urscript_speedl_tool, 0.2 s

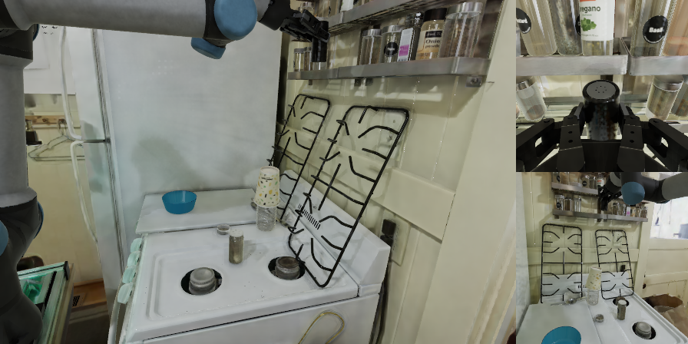R 147 -123 758, 90 34 28, 29 0 -96, 36. Camera 478, 1 31 95, 100 -5 0

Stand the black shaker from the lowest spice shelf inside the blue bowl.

speedl(in_tool([0.033, 0.002, -0.065, 0.00, 0.00, 0.00]), a=5)
rq_move(254)
